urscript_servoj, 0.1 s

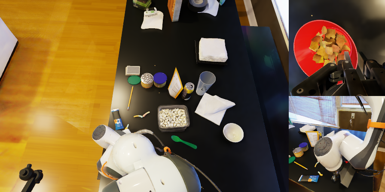R joints 27 29 14 -133 -38 142 72, 352 264 45, 1 -34 -94, -3 94 -34, 18. Camera 183 132 1138, 44 13 -89, 29 -96 0
servoj([0.4690, 0.5018, 0.2360, -2.3223, -0.6611, 2.4847, 1.2585])
rq_move(202)

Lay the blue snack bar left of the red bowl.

servoj([0.4632, 0.5040, 0.2434, -2.3188, -0.6509, 2.4814, 1.2441])
